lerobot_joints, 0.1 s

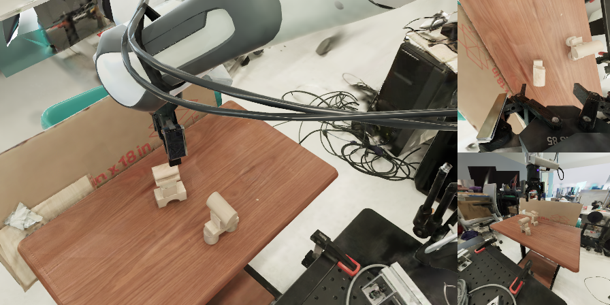R joints -2 18 7 -112 -3 131 -63, 610 45 176, 0 0 -100, -94 35 0, 87. Camera 161 310 736, 49 -45 -75, -68 -73 0
{"j1.pos": -2.1, "j2.pos": 17.5, "j3.pos": 6.7, "j4.pos": -112.3, "j5.pos": -3.4, "j6.pos": 130.7, "j7.pos": -63.0, "grip.pos": 99}

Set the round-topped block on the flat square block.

{"j1.pos": -2.1, "j2.pos": 17.6, "j3.pos": 6.7, "j4.pos": -112.2, "j5.pos": -3.4, "j6.pos": 130.7, "j7.pos": -63.0, "grip.pos": 100}
